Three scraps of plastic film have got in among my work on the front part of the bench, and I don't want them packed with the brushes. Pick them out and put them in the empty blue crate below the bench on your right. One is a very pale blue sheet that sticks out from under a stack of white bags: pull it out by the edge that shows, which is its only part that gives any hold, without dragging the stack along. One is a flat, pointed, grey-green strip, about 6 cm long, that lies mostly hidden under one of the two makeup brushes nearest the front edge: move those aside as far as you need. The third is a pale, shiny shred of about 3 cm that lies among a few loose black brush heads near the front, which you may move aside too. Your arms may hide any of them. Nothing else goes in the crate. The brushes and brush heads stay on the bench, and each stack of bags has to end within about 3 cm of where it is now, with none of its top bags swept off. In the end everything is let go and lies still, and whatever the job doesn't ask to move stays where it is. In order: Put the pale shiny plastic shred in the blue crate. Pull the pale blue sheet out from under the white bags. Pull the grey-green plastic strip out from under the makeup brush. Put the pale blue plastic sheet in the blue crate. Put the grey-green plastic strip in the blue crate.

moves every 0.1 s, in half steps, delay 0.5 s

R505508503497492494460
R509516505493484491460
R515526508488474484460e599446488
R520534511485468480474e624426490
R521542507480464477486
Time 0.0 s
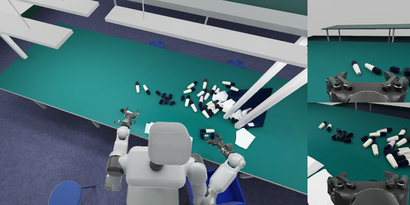C561 R617813354470556577594502535090e581793231 L454810417516527595599500483090e432807260

R523540509480464477494
R522536513483464478500e612420532
R522534515483464478500e612408534
R523540507480464477500
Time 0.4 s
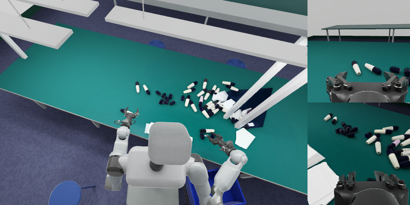C561 R619816356465562570588496547044e591788231 L454810417516527595599500483090e432807260

R523538509482464476500
R524536511483464478500e584410565
R524532515483464478500e583398573
R525538508480464475500
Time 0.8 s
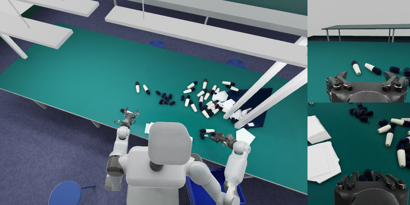C561 R624825358460577550570490571034e615773237 L454810417516527595599500483090e432807260

R524536511480464477500
R522534511482464476500
R524530513484464476500e541396601
R520530509484464476500e533378612
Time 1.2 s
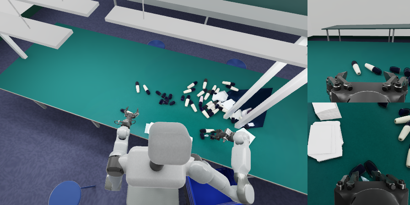C561 R628833361463588531548490587034e630757249 L454810417516527595599500483090e432807260

R523536503480464475500
R518544499487466478500
R520550497493470481500
R507542491494480489500e490454570
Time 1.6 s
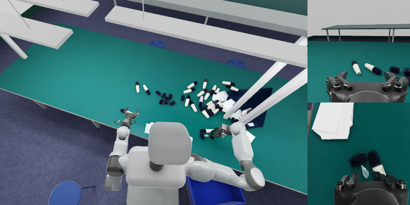C561 R631840363472595513524494597034e640740267 L454810417516527595599500483090e432807260

R503528490495486491500e491472548
R503512495497492494500
R499504496
R499502496
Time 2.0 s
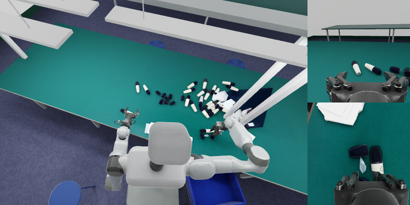C561 R634848365484599502501498600034e643721286 L454810417516527595599500483090e432807260

hold
hold
R498506498
R496510499500496500500
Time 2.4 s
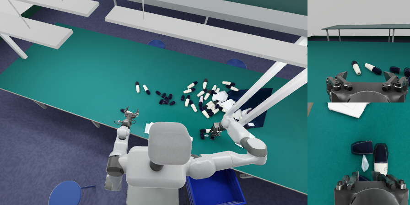C561 R634852364488599499495500600034e642716294 L454810417516527595599500483090e432807260

R496510501500494500500
R500508500
R502508502500496500500
R500510502500494502500
R500510502
R500508500500496500500
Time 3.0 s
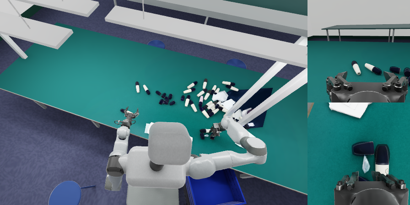C561 R634853364488599499493500600034e642716295 L454810417516527595599500483090e432807260

R498508502500494500500
R500510502
R500510502500496500500
R500508500498496500500
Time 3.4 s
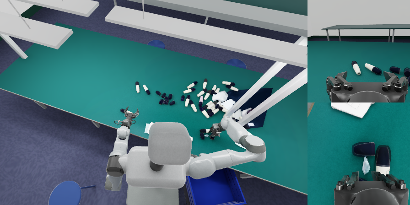C561 R633855364487599498490500599034e641715298 L454810417516527595599500483090e432807260

R500508502500496500500
R501510504500494500500
R500512500
R500510502500496498500
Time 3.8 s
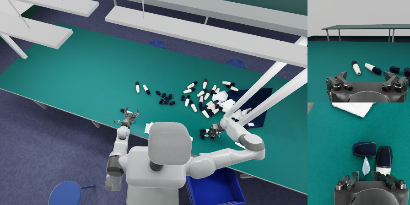C561 R633857364486599498486500599034e640715300 L454810417516527595599500483090e432807260

R500508502
R500508502
R500510502
R500510502
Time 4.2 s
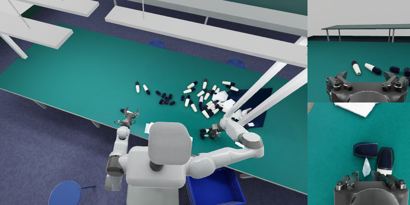C561 R632859364486599497483500599034e640715303 L454810417516527595599500483090e432807260

R500508502
R502508502
R500508502
R500508502
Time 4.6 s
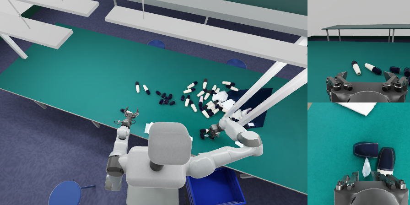C561 R632861364487599497482501598034e639715305 L454810417516527595599500483090e432807260

R500508502
R502508502
R500500500
hold
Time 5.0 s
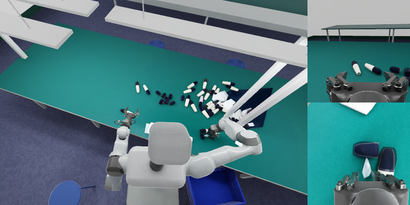C561 R632863364487599497482501598034e639716307 L454810417516527595599500483090e432807260

hold
hold
R500500500500500500466
R500500500500500500466
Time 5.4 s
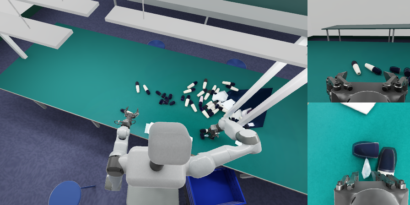C561 R632863365487599497481501598035e638716308 L454810417516527595599500483090e432807260

R500500500500500500478
R500500500500500500489
R500500500500500500489
R500500500500500500489
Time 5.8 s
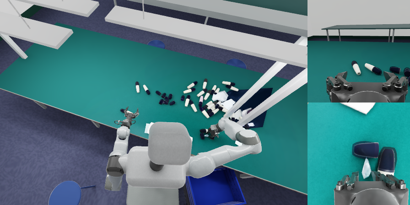C561 R632863364487599497482501598022e638716307 L454810417516527595599500483090e432807260

hold
hold
hold
hold
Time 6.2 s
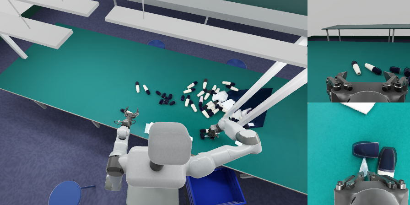C561 R632863364487599497482501598012e639716306 L454810417516527595599500483090e432807260

R504478499
R510458501
R513430494501510504490
R514410482501520508490
R508416456504532512490
R499428437506540515490
R480460418513538518490e451680299
R493480394512528512490e439596333
R510500361500520502490
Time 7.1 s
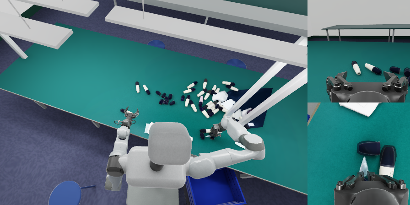C561 R635853361487599494485504599012e640719295 L454810417516527595599500483090e432807260

R512506361500518500490
R510506363500516502490e438490380
R512506361498516500490e439464388
R515506356496516499490
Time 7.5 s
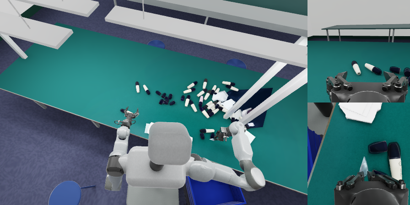C561 R637840343480598501507501600012e636746254 L454810417516527595599500483090e432807260

R514506359498516500490
R514504363500518500490e431444413
R514504363500518498490e436424422
R515510352494516499490
